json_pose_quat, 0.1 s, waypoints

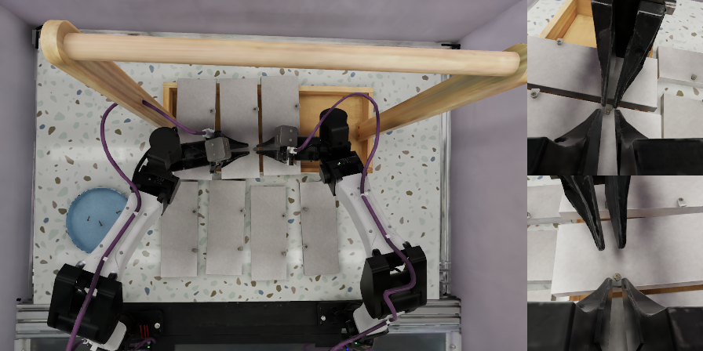R 449 -59 87, 6 97 -24, 100 -7 -3, 9. L 446 -17 117, 17 -97 -18, -98 -19 9, 14. Camera 378 -20 900, 1 -6 -100, -2 -100 5
{"right": {"position": [0.449, -0.059, 0.087], "rotation": [0.429, -0.582, -0.528, -0.445], "gripper": 0.009}, "left": {"position": [0.446, -0.017, 0.117], "rotation": [0.434, 0.611, -0.467, 0.470], "gripper": 0.014}}

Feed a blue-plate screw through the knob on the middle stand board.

{"right": {"rotation": [0.427, -0.581, -0.530, -0.446], "gripper": 0.022}, "left": {"position": [0.446, -0.018, 0.112], "rotation": [0.432, 0.615, -0.464, 0.468]}}
